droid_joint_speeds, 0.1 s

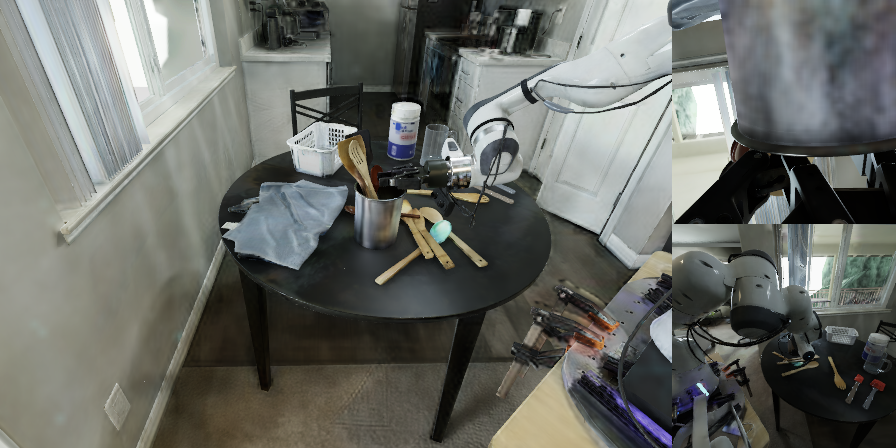R joints -62 71 49 -107 71 139 -150, 670 23 182, 60 79 -12, -78 61 14, 38. Camera 74 645 616, 65 -51 -56, -61 -79 1

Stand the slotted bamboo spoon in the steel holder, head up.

[0.00, -0.01, 0.00, -0.01, 0.01, 0.00, 0.00, 0.57]
